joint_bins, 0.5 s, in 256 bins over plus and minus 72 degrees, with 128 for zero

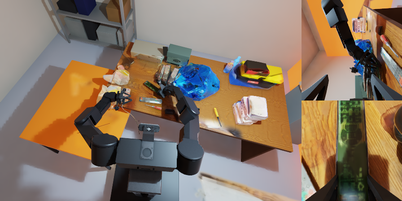R joints -59 8 63 -25 -44 37 29, 631 -58 19, 34 50 -80, 80 -59 -3, 41. L joints 42 -36 -61 54 -27 28 77, 479 169 141, 0 -100 6, 6 -6 -100, 66. Camera -194 -16 1285, 50 2 -86, 8 -100 2

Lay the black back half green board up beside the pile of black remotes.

127 125 130 136 131 131 122 0 128 128 127 128 128 128 128 167
